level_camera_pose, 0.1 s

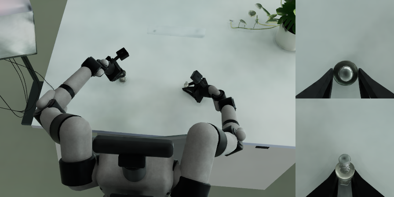R 177 1285 824, -77 46 44, 50 0 87, 17. L -124 1227 872, 49 81 33, 55 1 -84, 36. Camera 1297, 0 86 51, 100 0 0
R544821456423546544550500587017 L469807468549581533555501416036

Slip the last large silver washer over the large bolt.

R544821456423546544550500587000 L470808467547583530554500416031
